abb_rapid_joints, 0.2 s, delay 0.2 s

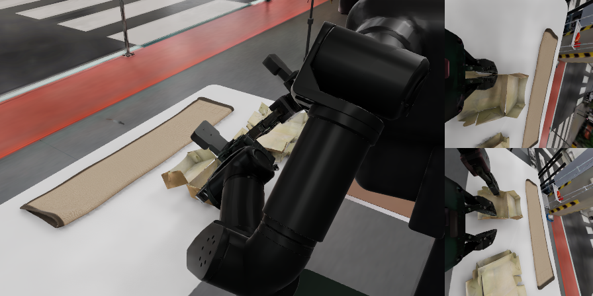R joints -7 -62 47 -145 -91 10 -66, 333 -121 141, 62 19 -76, 0 -97 -24, 40. L joints -16 40 -58 -123 80 16 69, 380 54 54, 63 -12 -77, 0 -99 16, 2. Camera -95 757 737, 43 -73 -54, -86 -51 0
T_ROB_R: MoveAbsJ [-7.0,-61.8,47.0,-145.2,-91.2,10.1,-66.2], vmax, fine, tool0;
T_ROB_R: g_MoveTo 39.9;
T_ROB_L: MoveAbsJ [-16.3,40.3,-58.0,-122.8,79.9,16.3,68.5], vmax, fine, tool0;
T_ROB_L: g_MoveTo 1.9;

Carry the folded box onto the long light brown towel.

T_ROB_R: MoveAbsJ [-8.2,-62.0,47.0,-144.2,-91.6,12.5,-67.5], vmax, fine, tool0;
T_ROB_R: g_MoveTo 40.4;
T_ROB_L: MoveAbsJ [-21.0,45.7,-52.8,-121.9,87.0,19.8,64.2], vmax, fine, tool0;
T_ROB_L: g_MoveTo 0.0;
